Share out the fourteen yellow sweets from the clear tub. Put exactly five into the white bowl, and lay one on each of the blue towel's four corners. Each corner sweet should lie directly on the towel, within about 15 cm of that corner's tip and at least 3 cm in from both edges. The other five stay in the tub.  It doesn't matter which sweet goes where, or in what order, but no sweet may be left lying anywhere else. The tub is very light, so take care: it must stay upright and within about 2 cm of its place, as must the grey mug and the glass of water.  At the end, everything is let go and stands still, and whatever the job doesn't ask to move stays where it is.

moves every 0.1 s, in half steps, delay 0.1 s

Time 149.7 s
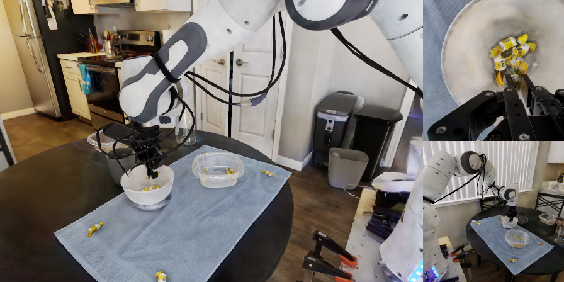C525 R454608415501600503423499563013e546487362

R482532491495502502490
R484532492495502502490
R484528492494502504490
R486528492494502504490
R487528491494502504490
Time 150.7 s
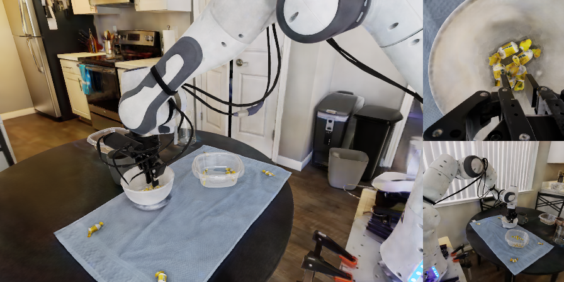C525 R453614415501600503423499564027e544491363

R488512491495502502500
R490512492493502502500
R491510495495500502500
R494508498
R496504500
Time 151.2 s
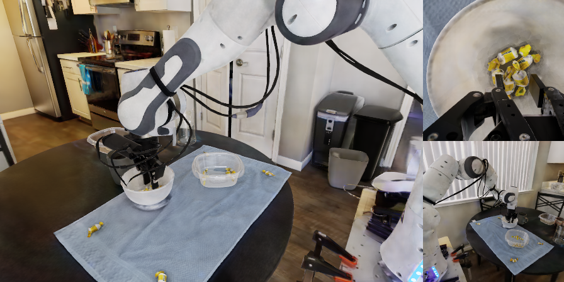C525 R452615414500600501424500565034e543492363

hold
hold
hold
hold
hold
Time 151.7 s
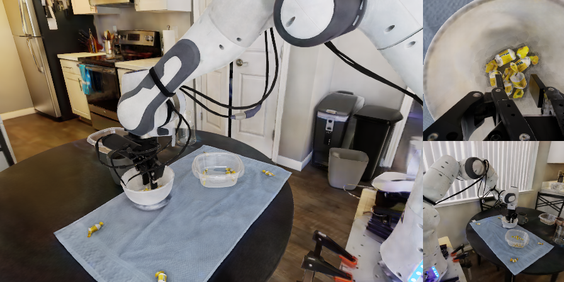C525 R451616414500600500423499564034e543492364

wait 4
R503484499
R503470499
R503440497
R508412497
R512382496
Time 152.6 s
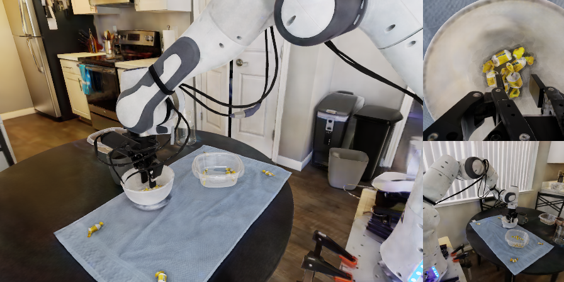C525 R450613414499600501423499564034e544491364

R516362498
R520372499
R523388500502502494500
R523430500503502493500
R523464500503502493500
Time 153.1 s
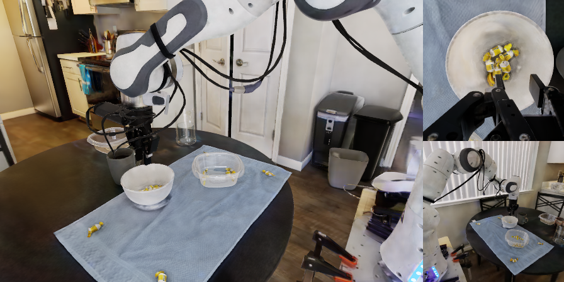C525 R449592414497600498423499564034e549483362

R523486502505502493500
R520496503505502493500
R520496503505502493500
R520496503505502493500
R516494502504502495500
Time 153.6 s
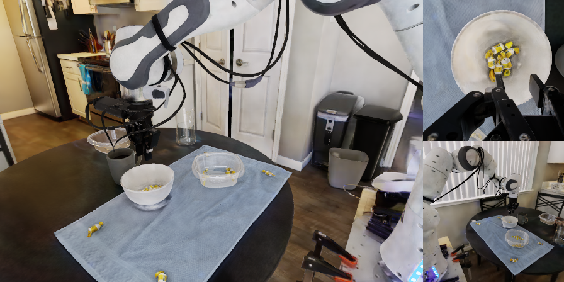C525 R450590414498600498423499563034e550482362

R513494501
R510494497
R508494497
R505496498
R503496499
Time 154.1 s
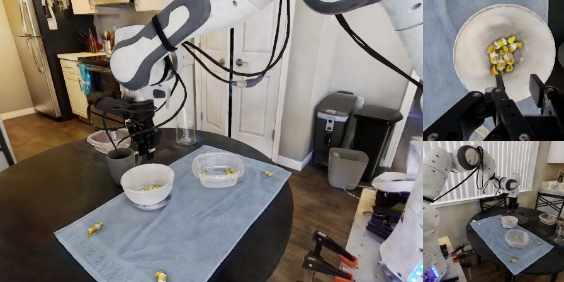C525 R451590414500600500423500564034e550481361

hold
hold
hold
hold
hold
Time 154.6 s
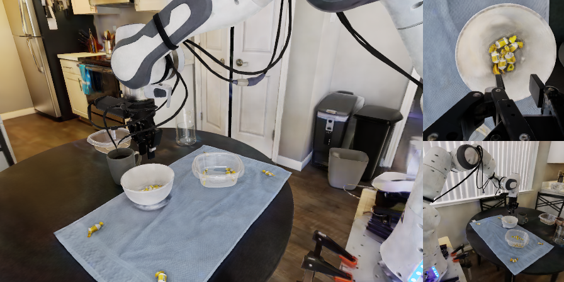C525 R452589414500600500423500564034e551481361

hold
hold
hold
hold
hold
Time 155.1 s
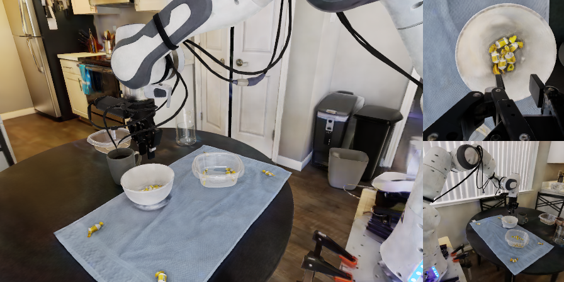C525 R452589414500600500423500564034e551481361

hold
hold
hold
hold
hold
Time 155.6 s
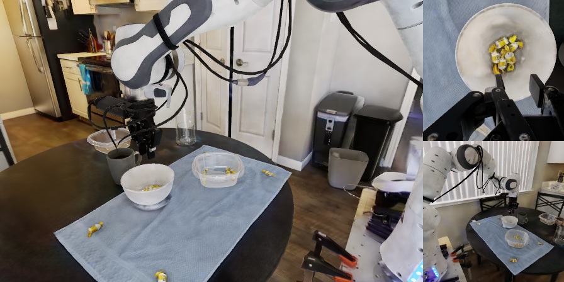C525 R452589414500600500423500564034e551481361

done
